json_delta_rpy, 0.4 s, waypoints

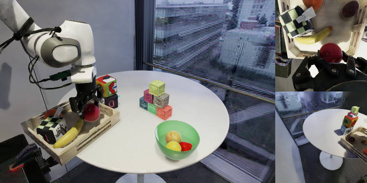R 416 32 90, -4 1 -100, 98 22 -3, 74. Camera 190 -490 483, 60 64 -48, 72 -69 0

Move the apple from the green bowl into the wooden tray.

{"arm": {"position": {"x": 6.3, "y": 9.0, "z": -42.1}, "rotation": {"roll": -0.8, "pitch": -1.9, "yaw": -1.0}, "grip": 0.38}}
